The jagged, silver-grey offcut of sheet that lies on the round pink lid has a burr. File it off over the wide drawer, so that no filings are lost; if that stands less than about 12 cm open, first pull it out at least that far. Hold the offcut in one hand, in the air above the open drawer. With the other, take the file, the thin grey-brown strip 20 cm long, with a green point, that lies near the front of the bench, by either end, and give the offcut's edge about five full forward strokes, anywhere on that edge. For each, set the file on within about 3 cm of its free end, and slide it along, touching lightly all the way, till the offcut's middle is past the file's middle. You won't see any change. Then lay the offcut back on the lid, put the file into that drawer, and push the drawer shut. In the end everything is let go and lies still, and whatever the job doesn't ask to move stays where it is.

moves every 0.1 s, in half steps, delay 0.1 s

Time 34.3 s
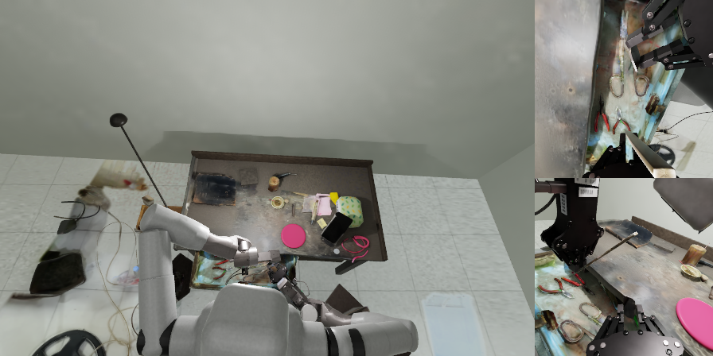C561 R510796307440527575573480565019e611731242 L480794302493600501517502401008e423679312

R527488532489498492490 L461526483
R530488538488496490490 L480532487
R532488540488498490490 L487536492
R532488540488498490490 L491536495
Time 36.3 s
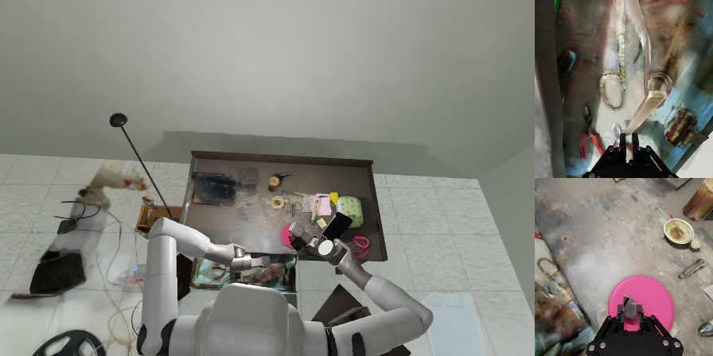C561 R537801338452578540559495581019e616717255 L470825302486599500517502401004e421705311

R515516522486498490490 L511530494
R515514520489498492490 L509528495
R512512516491498491490 L507524495
R500500500500500500490 L500500500
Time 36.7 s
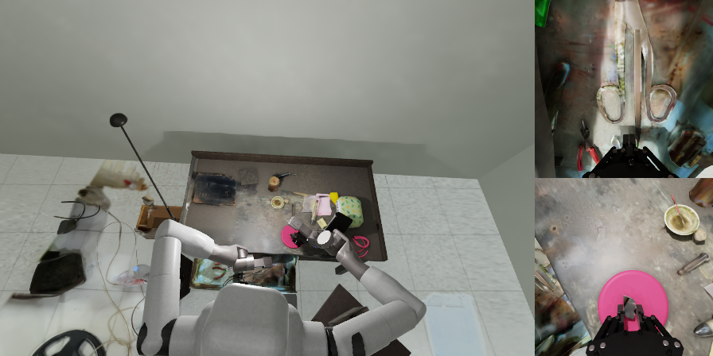C561 R540804341457585531557499582019e614719260 L472831302486599500517502401000e424709311

R500500500500500500490 L500500500
R505506495
R505502503 L501504496
L501502494
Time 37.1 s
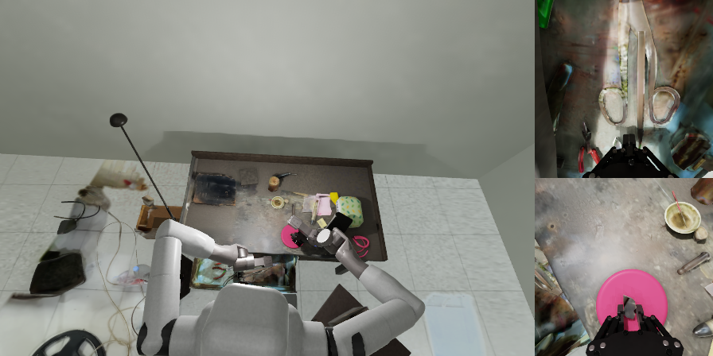C561 R540804341457585531557499582019e613719261 L472831303486599500517502401000e425709311

L501502494
R502504500498500498490 L501496494500500498500
R502506500493498495490 L501488494502498498500
R502504502495498497514 L502468498503496492500
R501500506500500500512 L504452501504494487500
